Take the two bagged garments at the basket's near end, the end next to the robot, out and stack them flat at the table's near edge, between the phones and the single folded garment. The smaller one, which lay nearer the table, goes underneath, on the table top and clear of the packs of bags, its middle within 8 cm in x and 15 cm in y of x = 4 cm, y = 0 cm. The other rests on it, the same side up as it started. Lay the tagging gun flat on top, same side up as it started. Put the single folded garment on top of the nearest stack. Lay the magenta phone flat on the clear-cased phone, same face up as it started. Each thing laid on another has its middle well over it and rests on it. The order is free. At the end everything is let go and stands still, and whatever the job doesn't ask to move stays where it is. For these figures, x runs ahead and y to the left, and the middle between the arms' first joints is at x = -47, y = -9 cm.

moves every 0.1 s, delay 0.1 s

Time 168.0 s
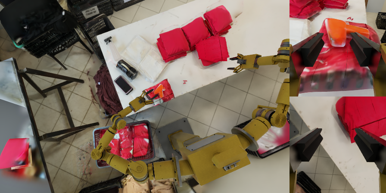C580 R653785358479593529519475595058e720743337 L519822311576534556559499420046e418791196

L471470482497497504500
L466464480497497506500
L463460479497496507500
L470465484498496506500
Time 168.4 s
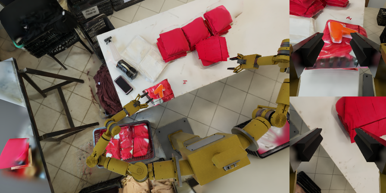C580 R653785358479593529519475595058e720743337 L507809301571544556563497422046e414783188

L477473489499497505500
L489485495500498502500
L497493500e500504500
Le501505502
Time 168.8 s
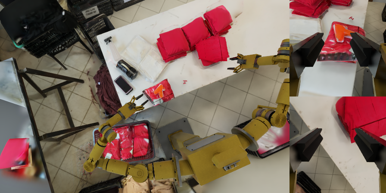C580 R653785358479593529519475595058e720743337 L500801298567547558566500424046e413779185

hold
hold
hold
hold
